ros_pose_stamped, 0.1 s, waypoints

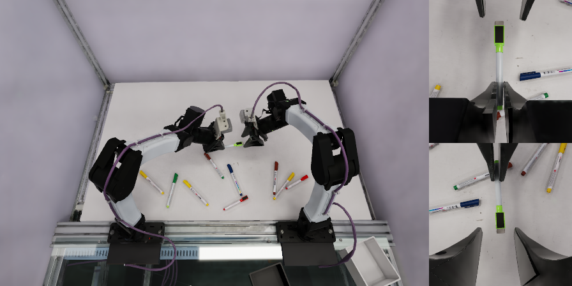R 324 -96 126, -10 83 -54, 99 14 3, 42. L 311 -11 104, 15 -82 -56, -98 -19 2, 8. Camera -171 6 960, 50 1 -87, 0 -100 -2
right_pose: {position: {x: 0.3235, y: -0.0964, z: 0.1259}, orientation: {x: -0.570, y: -0.668, z: -0.324, w: 0.351}}
right_gripper: {position: 0.0415}
left_pose: {position: {x: 0.3113, y: -0.0109, z: 0.1040}, orientation: {x: 0.685, y: -0.556, z: 0.357, w: 0.305}}
left_gripper: {position: 0.0078}

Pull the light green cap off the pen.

right_pose: {position: {x: 0.3253, y: -0.0835, z: 0.1120}, orientation: {x: -0.566, y: -0.671, z: -0.329, w: 0.348}}
right_gripper: {position: 0.0422}
left_pose: {position: {x: 0.3099, y: -0.0114, z: 0.1033}, orientation: {x: 0.686, y: -0.557, z: 0.357, w: 0.302}}
left_gripper: {position: 0.0000}
